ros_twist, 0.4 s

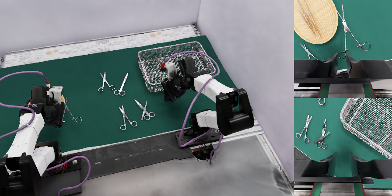R 207 -224 61, 49 47 -74, 59 -80 -11, 42. L 176 276 67, 54 -14 -83, -29 -96 -3, 27. Camera -510 49 1008, 60 -14 -78, -23 -97 0

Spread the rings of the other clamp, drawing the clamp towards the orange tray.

right_twist: {linear: {x: -0.004, y: -0.123, z: 0.001}, angular: {x: -0.18, y: 0.16, z: -0.39}}
right_gripper: {position: 0.043}
left_twist: {linear: {x: -0.005, y: 0.004, z: -0.051}, angular: {x: -0.01, y: 0.01, z: 0.00}}
left_gripper: {position: 0.000}
